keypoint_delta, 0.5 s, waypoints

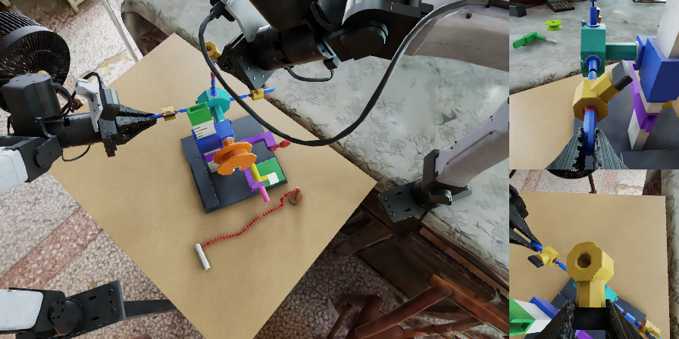R -51 404 347, -67 65 35, 55 12 83, 21. L -216 534 318, 90 28 33, 34 0 -94, 8. Camera 709, -2 93 37, 100 2 0

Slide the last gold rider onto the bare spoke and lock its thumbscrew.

R505503503505500512492497492 L500500500498500504501500496
